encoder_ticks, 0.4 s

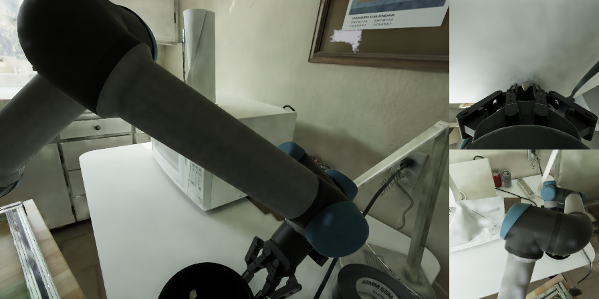R joints -217 -40 71 -82 -108 -20, 508 -303 31, -67 12 -74, -17 -99 0, 37. Camera 251 -500 471, 58 72 -38, 80 -60 7
-415,1592,2859,1118,824,1816,37

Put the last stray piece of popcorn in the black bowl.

-419,1582,2889,1090,821,1807,20
